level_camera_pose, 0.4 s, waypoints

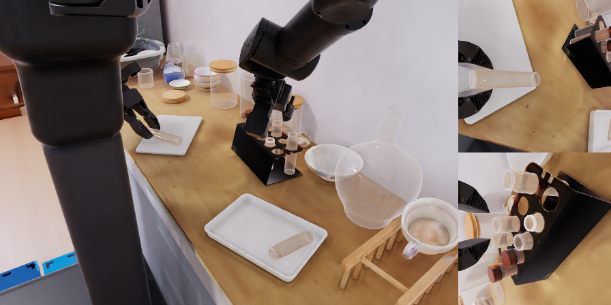R 130 430 890, 22 74 64, -91 -7 40, 37. L -237 539 988, 63 71 -32, -49 3 -87, 28. Camera 580, 0 53 85, 100 0 0
R533608472522574564409493540037 L441635497563571468451503413028

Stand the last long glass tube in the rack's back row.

R531605452515581556453456576037 L450614488557571459419539455015
